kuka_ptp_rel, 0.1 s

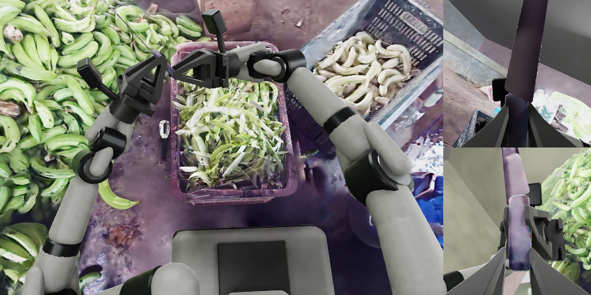R joints -66 2 -51 -47 85 30 -84, 483 184 566, -39 86 33, 63 51 -59, 22. L joints 7 67 19 -131 115 5 -32, 491 212 596, 60 -64 48, -78 -34 53, 17. Camera 177 114 1032, 31 -3 -95, -2 -100 3

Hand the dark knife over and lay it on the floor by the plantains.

R: GRIP(64.0)
L: GRIP(0.0)
